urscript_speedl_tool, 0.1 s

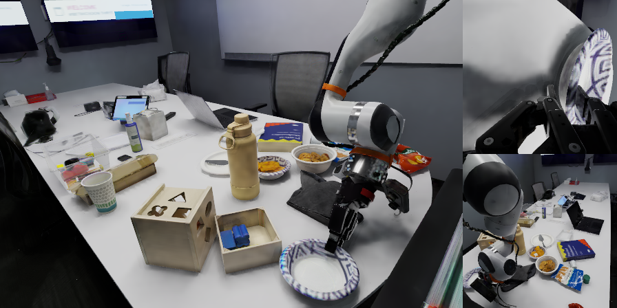R 180 460 436, -52 67 -54, -46 -75 -48, 29. Camera 484, -4 43 90, 99 10 0

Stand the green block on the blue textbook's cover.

speedl(in_tool([0.000, 0.000, 0.000, 0.00, 0.00, 0.00]), a=5)
rq_move(167)
